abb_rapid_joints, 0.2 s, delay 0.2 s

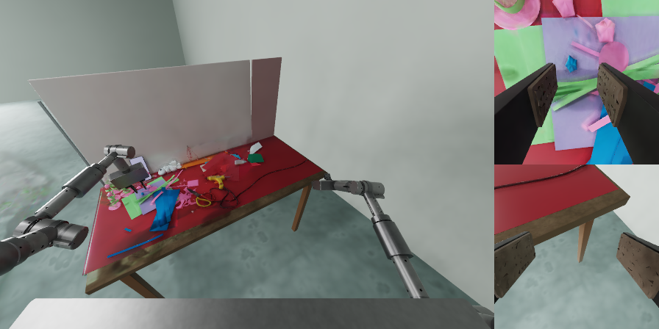R joints 113 -101 -68 -77 10 50 -6, 730 -398 89, 73 1 -68, 1 -100 0, 78. L joints 42 83 -98 -41 -19 78 -39, 726 604 62, 18 6 -98, 60 -80 6, 37. Torso joints 255. Base. Camera 80 -1 754, 78 1 -63, 0 -100 -1
T_ROB_R: MoveAbsJ [113.2,-100.8,-67.8,-77.1,10.3,50.3,-5.5], vmax, fine, tool0;
T_ROB_R: g_MoveTo 78.0;
T_ROB_L: MoveAbsJ [42.0,82.8,-98.1,-40.9,-19.1,78.3,-39.2], vmax, fine, tool0;
T_ROB_L: g_MoveTo 36.9;
Set_torso [255.0];
Set_base [0.0,0.0,0.0];

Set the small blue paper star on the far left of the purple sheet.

T_ROB_L: MoveAbsJ [44.3,82.3,-98.3,-48.4,-19.3,83.4,-41.0], vmax, fine, tool0;
T_ROB_L: g_MoveTo 40.4;
